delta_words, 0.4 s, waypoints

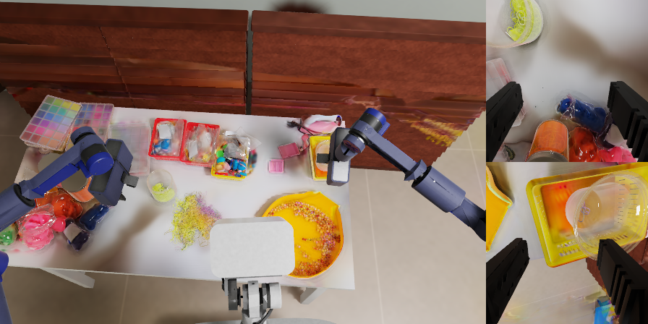R 267 1070 520, 5 96 28, 13 -29 95, 39. L -335 1014 417, 4 100 -1, -18 0 -98, 50. Camera 1216, 0 90 44, 100 0 0

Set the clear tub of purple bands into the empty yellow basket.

R up 37 near 36 tipaway 1 open 11 L right 0 open 1
